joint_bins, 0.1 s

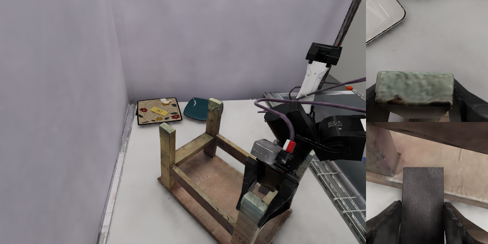R joints 53 104 34 46 2 -1, 268 42 36, 58 71 -39, 78 -62 4, 37. L joints -26 95 78 -23 -60 -34, 432 247 229, 73 61 -32, 63 -77 -2, 48. Camera 583 472 644, -5 -79 -61, -100 6 0

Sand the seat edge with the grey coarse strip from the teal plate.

113 128 128 128 127 130 0 128 128 128 128 128 128 15
